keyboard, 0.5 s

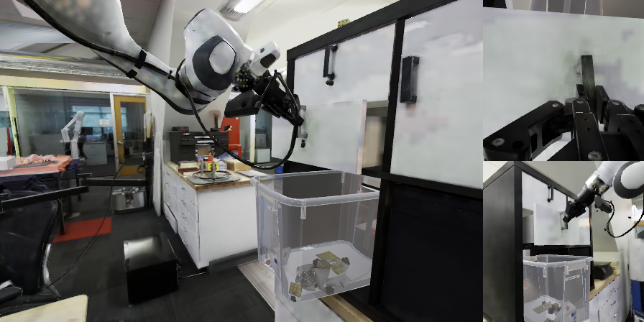R 150 -13 639, 72 58 37, -47 2 88, 15. Camera 504, 0 15 99, 100 -1 0

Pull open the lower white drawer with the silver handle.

> a23 r1 s12 x15
